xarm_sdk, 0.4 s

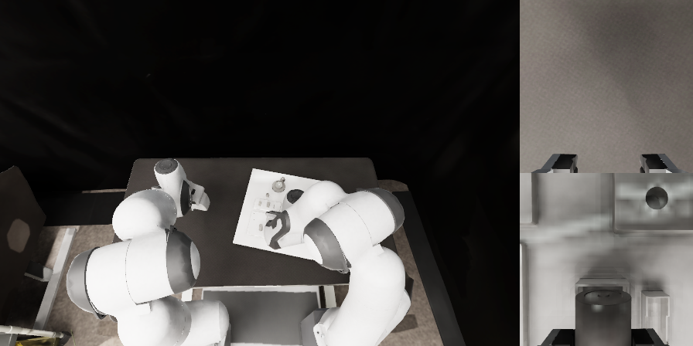R 372 -99 47, -1 0 -100, -25 -97 1, 32. L 423 311 180, 0 0 -100, -24 -97 0, 39. Camera -81 49 1200, 54 -2 -84, -3 -100 1
right.set_servo_cartesian([372.4, -98.8, 46.9, 179.7, 0.5, -14.2])
right.set_gripper_position(353)
left.set_servo_cartesian([423.4, 310.8, 180.5, -179.9, -0.2, -14.1])
left.set_gripper_position(427)

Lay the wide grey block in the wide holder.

right.set_servo_cartesian([372.3, -98.8, 35.6, 179.7, 0.5, -14.2])
right.set_gripper_position(0)
left.set_servo_cartesian([423.2, 310.9, 180.4, -179.9, -0.2, -14.1])
left.set_gripper_position(433)
